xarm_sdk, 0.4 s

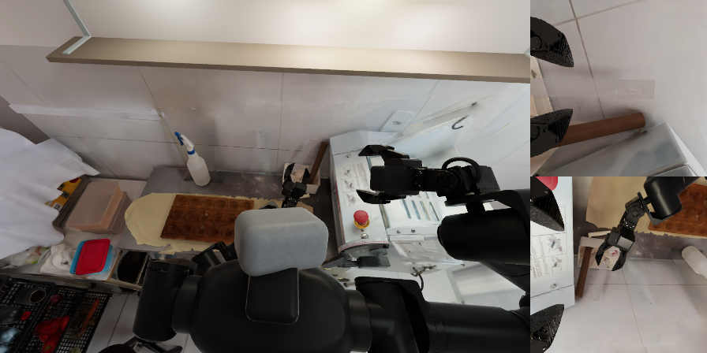R 347 -220 467, 58 35 -73, 77 3 63, 91. L 584 -103 174, 97 -24 -1, -23 -94 -24, 55. Camera -18 10 942, 57 5 -82, 8 -100 0
right.set_servo_cartesian([347.5, -220.4, 466.8, 139.1, -14.4, 104.7])
right.set_gripper_position(840)
left.set_servo_cartesian([584.3, -103.3, 173.7, -92.0, -75.9, -101.9])
left.set_gripper_position(507)

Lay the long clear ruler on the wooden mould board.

right.set_servo_cartesian([347.4, -220.3, 466.5, 139.1, -14.4, 104.7])
right.set_gripper_position(850)
left.set_servo_cartesian([617.7, -111.8, 170.7, -89.8, -76.3, -104.6])
left.set_gripper_position(500)
